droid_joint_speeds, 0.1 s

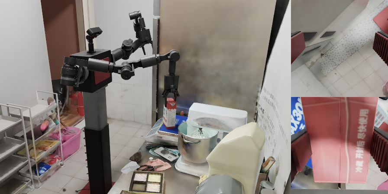R joints -4 95 114 -25 -9 105 78, 567 -52 281, -2 -1 -100, -83 -56 2, 56. L joints 24 -13 -93 -113 -133 124 -20, 214 534 517, 27 -1 -96, -67 -72 -18, 86. Camera 975 -1680 951, -32 88 -34, 94 34 0

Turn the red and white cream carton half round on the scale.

[0.11, -0.13, 0.06, 0.13, 0.01, -0.08, -0.08, 0.41, 0.00, 0.00, 0.00, 0.00, 0.00, 0.00, 0.00, 0.00]
